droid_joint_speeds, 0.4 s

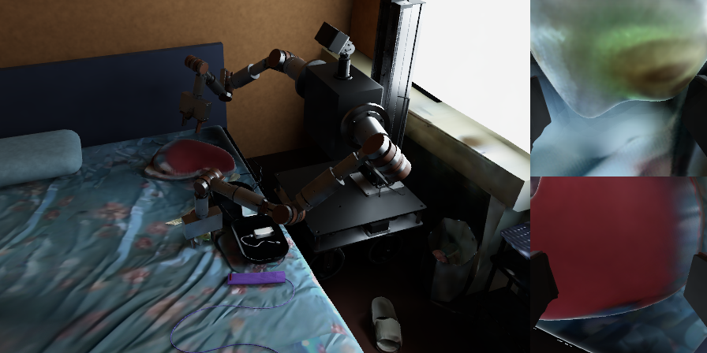R joints -62 43 98 -118 56 126 -7, 467 -455 205, 27 2 -96, 59 -79 15, 72. L joints -137 -93 138 -58 -37 86 30, 567 123 21, 1 -14 -99, -99 -13 1, 72. Camera 821 1538 1290, -28 -78 -56, -94 34 0

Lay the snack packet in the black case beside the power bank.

[0.00, 0.00, 0.00, 0.00, 0.00, 0.00, 0.00, 0.00, -0.01, -0.03, -0.01, 0.06, -0.01, -0.02, 0.02, 0.12]
